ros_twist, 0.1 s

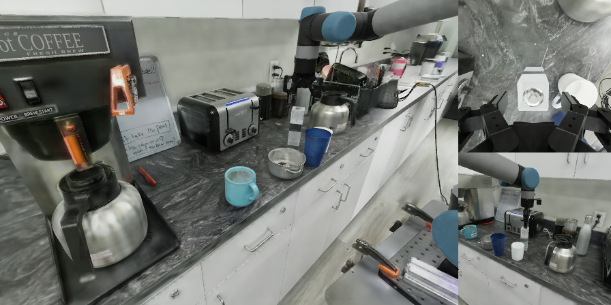R 621 -23 177, 0 0 -100, -79 -62 0, 70. Camera 47 639 425, 75 -44 -49, -52 -85 -2

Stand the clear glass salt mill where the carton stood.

twist: {linear: {x: -0.003, y: 0.006, z: -0.017}, angular: {x: 0.00, y: 0.00, z: 0.00}}
gripper: {position: 0.070}
